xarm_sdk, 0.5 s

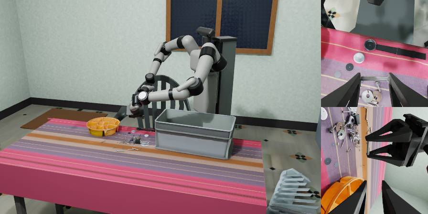R 415 -74 184, 55 69 -47, 24 41 88, 20. L 448 5 132, -31 -60 -74, -91 40 6, 37. Camera 900 1706 835, -31 -89 -34, -94 33 0
right.set_servo_cartesian([414.5, -73.8, 183.7, 118.2, 3.4, 143.5])
right.set_gripper_position(186)
left.set_servo_cartesian([447.7, 4.7, 132.1, 175.3, -41.9, -110.5])
left.set_gripper_position(348)

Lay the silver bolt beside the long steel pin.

right.set_servo_cartesian([425.2, -49.8, 172.0, 117.4, 2.9, 143.6])
right.set_gripper_position(188)
left.set_servo_cartesian([450.5, -5.9, 144.0, 179.1, -48.4, -118.9])
left.set_gripper_position(0)
